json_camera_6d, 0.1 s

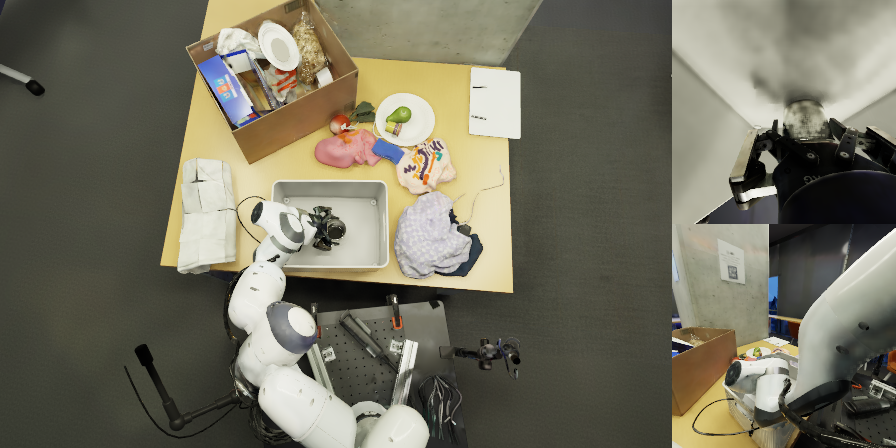R 6 27 1423, 69 18 70, 0 -97 25, 88. Camera 1428, 0 -25 -97
{"arm": {"position": [0.006, 0.027, 1.423], "rotation": [-0.721, 0.176, 0.670, -0.002, -0.968, 0.252], "gripper": 0.088}}

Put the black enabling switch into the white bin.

{"arm": {"position": [0.005, 0.029, 1.418], "rotation": [-0.726, 0.187, 0.661, -0.007, -0.964, 0.265], "gripper": 0.088}}
